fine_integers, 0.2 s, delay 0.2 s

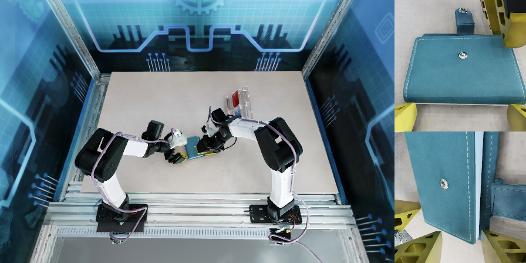R 261 -15 26, -19 60 -78, 20 -75 -63, 34. L 284 75 18, 20 -73 -65, -96 -28 2, 79. Camera -159 -6 953, 50 1 -87, 1 -100 -1
26124,-1523,2616,-24422,-3360,1515,3400,28440,7538,1763,19797,-14716,8957,7901

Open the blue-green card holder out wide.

26419,-938,2823,-24372,-3312,1316,3400,28417,7522,1773,19779,-14712,8951,7962
